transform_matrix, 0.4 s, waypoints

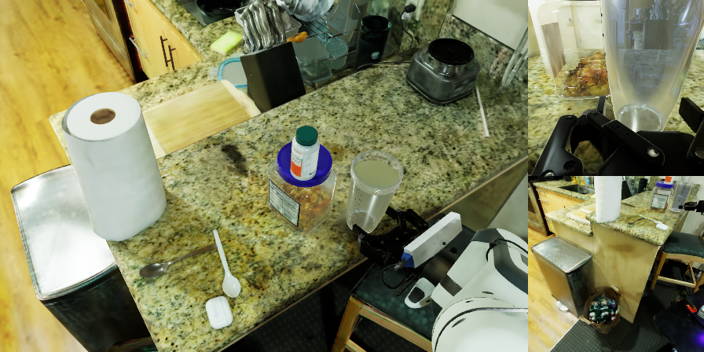R 673 -266 40, 83 53 -17, 54 -84 -2, 88. Camera 150 -5 825, 64 -4 -77, -7 -100 0
matrix: 0.155 0.535 0.830 0.673 0.077 -0.844 0.530 -0.266 0.985 -0.019 -0.172 0.040; gripper: 0.088

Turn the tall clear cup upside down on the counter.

matrix: 0.165 0.521 0.837 0.693 0.100 -0.854 0.511 -0.255 0.981 -0.001 -0.193 0.036
